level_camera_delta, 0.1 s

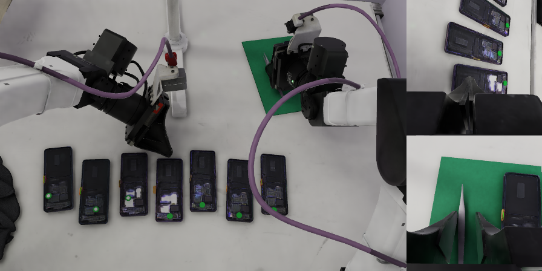R 244 701 531, -27 45 85, 95 -1 31, 25. L 6 663 294, 85 48 -22, 9 -55 -83, 0. Camera 722, 10 89 44, 99 -11 0

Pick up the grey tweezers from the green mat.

R496471496512498505501 L500500500
